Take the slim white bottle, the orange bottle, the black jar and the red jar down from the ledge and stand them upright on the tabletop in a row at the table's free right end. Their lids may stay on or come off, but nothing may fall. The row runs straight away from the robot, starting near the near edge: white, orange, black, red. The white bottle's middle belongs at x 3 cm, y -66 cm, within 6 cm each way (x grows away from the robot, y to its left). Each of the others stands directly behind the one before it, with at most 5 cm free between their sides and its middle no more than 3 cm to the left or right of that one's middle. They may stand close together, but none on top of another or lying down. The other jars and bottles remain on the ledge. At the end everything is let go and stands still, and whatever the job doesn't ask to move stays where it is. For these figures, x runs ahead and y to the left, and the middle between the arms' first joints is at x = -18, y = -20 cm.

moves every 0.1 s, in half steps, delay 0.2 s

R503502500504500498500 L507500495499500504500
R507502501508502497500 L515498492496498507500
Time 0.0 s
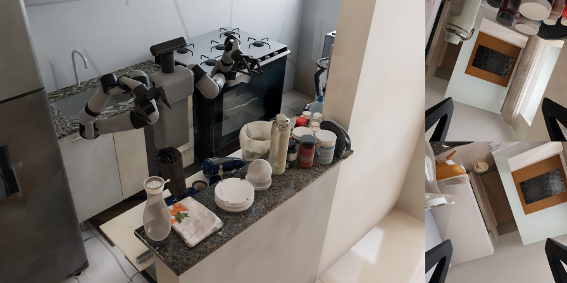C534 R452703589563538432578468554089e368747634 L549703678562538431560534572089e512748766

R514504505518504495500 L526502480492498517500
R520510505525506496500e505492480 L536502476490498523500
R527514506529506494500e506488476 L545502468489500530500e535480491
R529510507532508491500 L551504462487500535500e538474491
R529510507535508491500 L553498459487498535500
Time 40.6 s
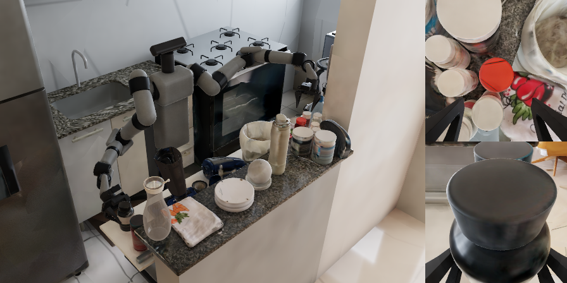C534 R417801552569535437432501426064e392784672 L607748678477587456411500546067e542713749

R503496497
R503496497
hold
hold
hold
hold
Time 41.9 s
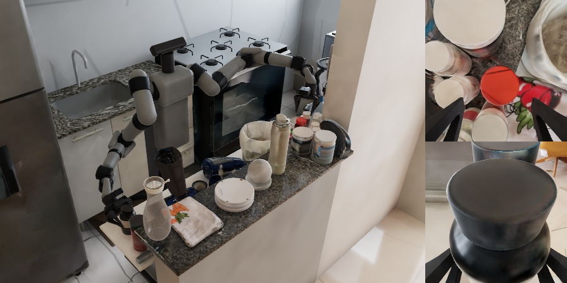C534 R419804549569535437433499426064e395785670 L606754674479587455411502546067e542714749

R500522497 L490528488
R497516497 L494518492
R497514497 L494512495
R497508497500502500527e514504499 L496508499501500501460
R499504499500502500527e513504501 L497506500501500501460
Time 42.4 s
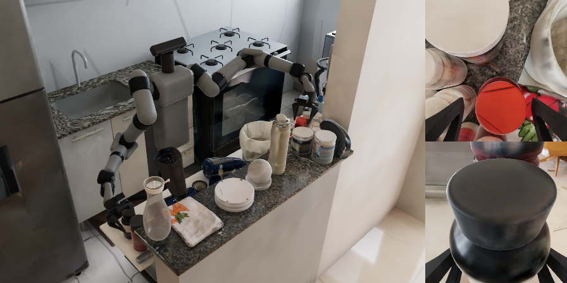C534 R421809548570535437433500426064e397786669 L604761671478587456411501546067e542714748

R499502501501502499523 L497504500500500503460
R496504502501502499506 L497504500500500503460
R496504502 L497504500501500501460
R496504502 L497506500501500501460
R496504502 L500504503
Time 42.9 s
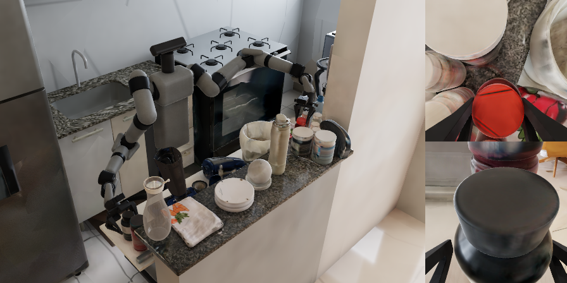C534 R421809548569534436432500426088e399787669 L604761670478587456411501546046e542714748

R493496505 L499496501
R490486508 L497490503
R488466516 L493466499
R477454522 L486446498500502500490
R483436522501498501500 L474418487497506497490
R491424522503496500500e503498503 L469396477496506496490
R506408514500492500500e504500487 L457396467496508496490
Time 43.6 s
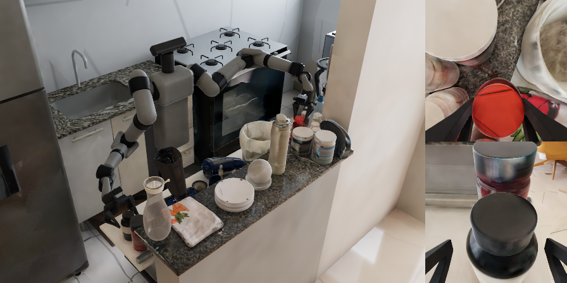C534 R418800551570534436433500426088e398786670 L600755671475587458412497547046e542713748

R517402505501492499500 L451406458498508496490
R531390499499488499500 L442416447498508496490
R534386496497486500500 L438418438498508496490
R534386496500486500500 L436418434498508496490
R532386497500488500500 L439420433498508496490e490414472
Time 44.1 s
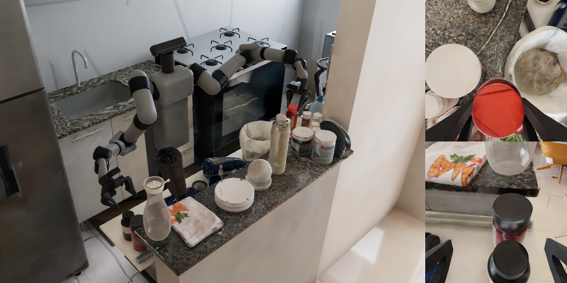C534 R421778553573534441437501422088e397785666 L589738662472587458414498552046e541707747

R531400499499490501500 L446434443500508494490e489422474
R528418499499490501500 L454444453500506494490
R523426499500490500500e469472448 L457450455498506496490
R514450499499494499500e470476467 L472466472498504496490
R514454499499494501500 L467470470498504493490
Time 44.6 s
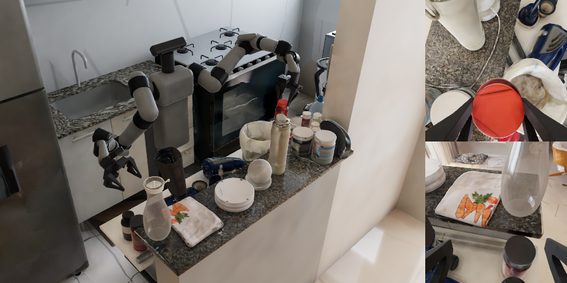C534 R428752553579534450446501416088e392781650 L573724647469586460418497557045e540692741

R518446501501494501500 L456470462498504496490
R523430502499490501500 L444468454498508496490
R537436510497486500495 L444474454498508496490
R543450518500484500495 L443482456500506497490e486462474
R545456522500482500500e481468464 L440486456500506497490
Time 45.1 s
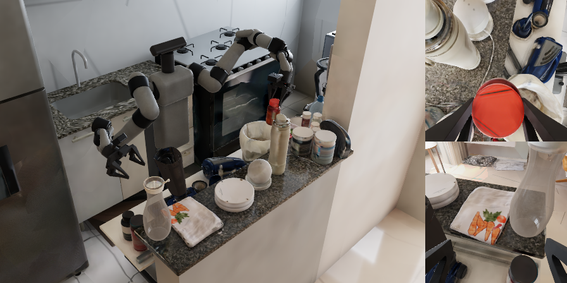C534 R433740553582534454451500413088e387775641 L564719639469586461420499560045e538685736

R555462529500478500500e480470468 L440484456501506496490
R555472529500478503500 L440480456498508496490
R558478531501476501500 L440486456498508496490
R567480537501474501500 L441488457500506497490
R568482541501474501500 L441490457500506497490
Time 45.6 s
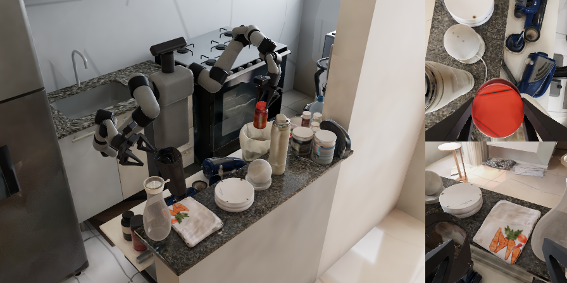C534 R446730560589534470468499405084e385769632 L548716627467586462424500565045e535677728

R564482540500474500500e492474473 L444490457500508497490
R539490525500482500500e484478485 L466490472
R538492521499486501500 L465490470500504497490
R549494529501482501500 L453488463499504499490
R566488541501476501500 L438486455498508496490
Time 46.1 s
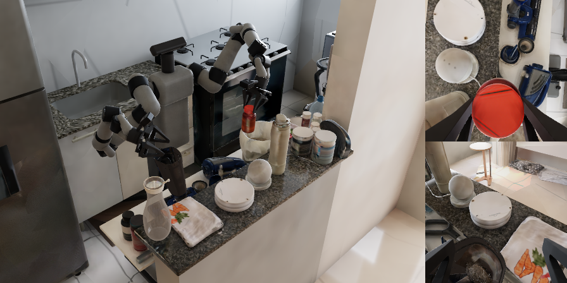C534 R459726568593534487487500401084e384764625 L536716619465587465427498569045e532672721

R539488525499486501500e491476481 L462488473498506496490
R538492527499490501500e488478486 L472490477
R547498532499488501500 L466488472497504500490
R559498543500482500500 L455488467499506499490e493496469
R538494529497488500500 L469490480
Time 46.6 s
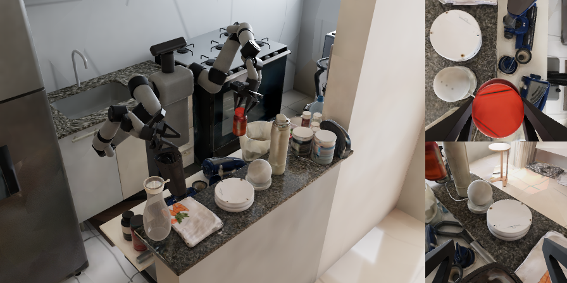C534 R472724576594534502501501400084e384760621 L526714611464587466430499572045e529669714

R535494527497492500500e494480486 L484494488
R547498537500488500500e482466484 L490494488
R559504548500484503500 L485490487499502499490
R535506530499492501500 L487490491
R535504530499492501500 L491490495
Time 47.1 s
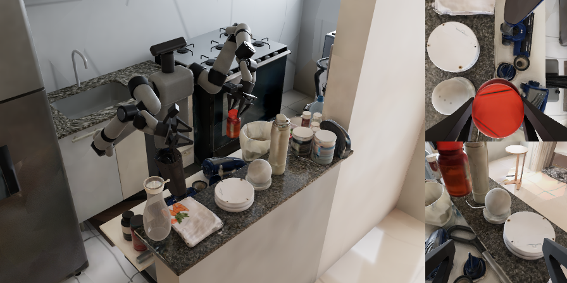C534 R483723584594533512512500401084e384756617 L521714607463587467432499573045e528669710

R547506537499488501500 L494490497
R553508543500486503500 L494490497
R535510530502492504500 L494490497e507508501
R528510523502494504500 L496492499e507510501
R528508523500494503500
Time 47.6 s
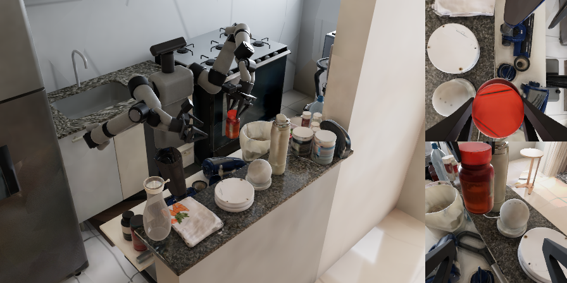C534 R495723594592533521523499403084e379742612 L519713606463587467432499574045e528668709

R526508521500494503500 L504500501
R522508517500496503500 L504500501
R518508513501496501500
R513506509
R510506509501498501500
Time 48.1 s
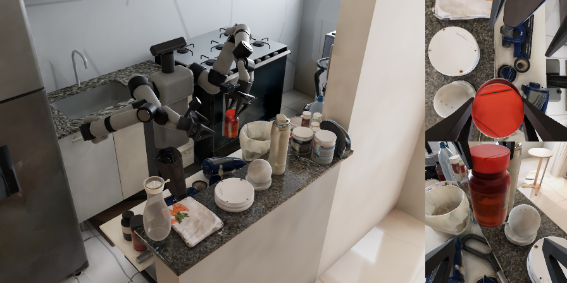C534 R500723599591533525527499404084e378732609 L519713606464587467433500574045e528669709

R510504509
R512504508500498503500
R512506508
R510504507500498500500 Le507510501
R506502503 Le507510501
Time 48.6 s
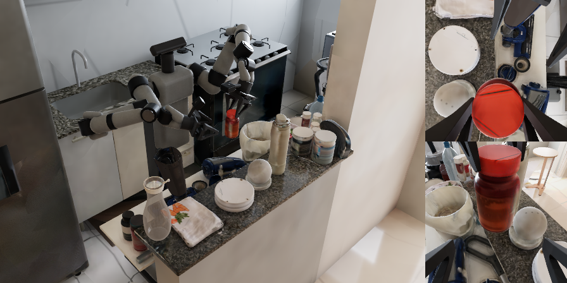C534 R503724602590534528529500404084e378726607 L520713606464587467432500574045e529670709

Re499486501
Re499488501
R500504497
R500506497
R501504499
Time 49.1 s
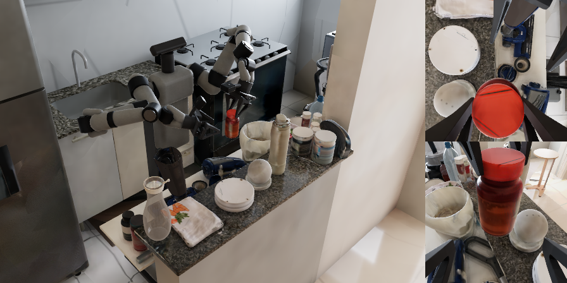C534 R504724602590534528530499405084e378724607 L520713606464587467432500574045e530671709

R500502500
hold
hold
hold
R510500504
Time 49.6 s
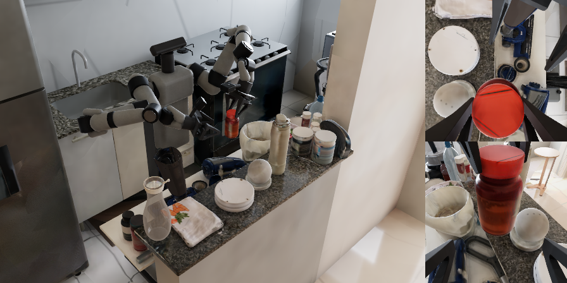C534 R504724602590534528530500405084e378722607 L519713606463587467432500574045e530671709

R519502506
R536504511
R550502516
R559504519
R559506519
R545510514e549440493
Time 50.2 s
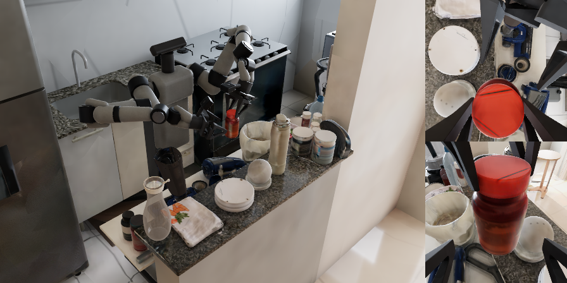C534 R513724605590532529530501405084e383710604 L519713606463587467432500574045e530671709

R532510510e535482491
R516514504
R507518498
R504502501501500501460
R501500499500502500460 Le506508500
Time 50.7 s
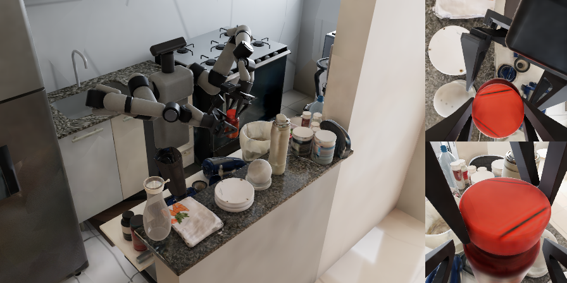C534 R521725607590534528530500405084e392695603 L519713606463587467432500574045e530671709

R500500500500500500460e499510499 Le506508500
R500500500500500500460
R500500500500500500460
R499500501500500500460
L500502500500500500524
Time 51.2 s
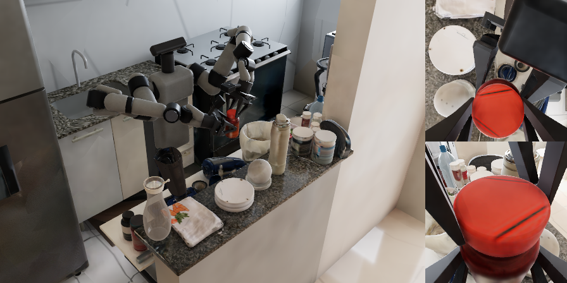C534 R522726607590534528530500405054e393695603 L520713606464587467432500574045e530672709

L500500500500500500524
L500500500500500500521
L500500500500500500505
hold
hold
